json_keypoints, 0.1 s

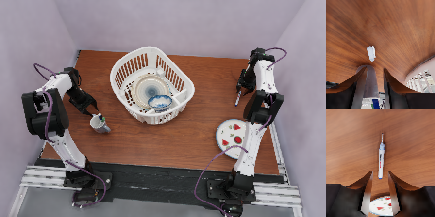R 495 -402 53, 15 -6 -99, -35 -94 0, 32. L 315 355 53, 4 -11 -99, 79 -61 10, 33. Camera -122 -12 906, 49 2 -87, 7 -100 1
{"right": {"points": [476.2, -395.1, 171.1, 503.8, -377.7, 52.7, 485.5, -426.9, 52.9]}, "left": {"points": [310.7, 368.9, 171.8, 336.1, 339.3, 55.2, 294.0, 371.6, 50.0]}}

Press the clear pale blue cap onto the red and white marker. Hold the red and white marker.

{"right": {"points": [476.0, -394.0, 168.4, 502.4, -375.5, 49.8, 483.7, -425.7, 49.9]}, "left": {"points": [316.9, 369.4, 160.0, 330.3, 344.3, 40.4, 285.6, 373.7, 41.2]}}
